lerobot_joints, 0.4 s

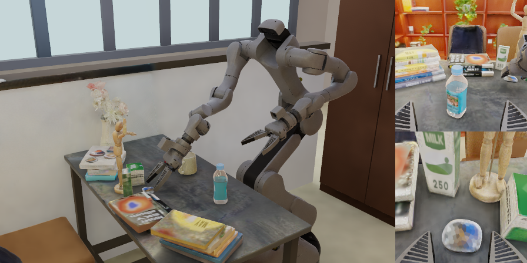R joints -16 16 -28 -57 40 -38 -53, 709 33 29, 68 -8 -73, -12 -99 0, 80. L joints 127 -4 -9 -163 -6 17 -6, 340 268 199, 93 1 -37, 2 -100 0, 119. Camera 1450 1490 868, -52 -78 -34, -83 56 0
{"right_j1.pos": -15.7, "right_j2.pos": 15.5, "right_j3.pos": -28.0, "right_j4.pos": -57.2, "right_j5.pos": 39.7, "right_j6.pos": -38.1, "right_j7.pos": -52.7, "right_grip.pos": 66, "left_j1.pos": 127.0, "left_j2.pos": -4.3, "left_j3.pos": -9.3, "left_j4.pos": -162.6, "left_j5.pos": -6.0, "left_j6.pos": 17.2, "left_j7.pos": -6.3, "left_grip.pos": 99}

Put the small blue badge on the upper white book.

{"right_j1.pos": -13.4, "right_j2.pos": 16.4, "right_j3.pos": -28.0, "right_j4.pos": -51.6, "right_j5.pos": 38.9, "right_j6.pos": -34.4, "right_j7.pos": -51.0, "right_grip.pos": 67, "left_j1.pos": 127.0, "left_j2.pos": -4.3, "left_j3.pos": -9.3, "left_j4.pos": -162.6, "left_j5.pos": -6.0, "left_j6.pos": 17.2, "left_j7.pos": -6.3, "left_grip.pos": 99}
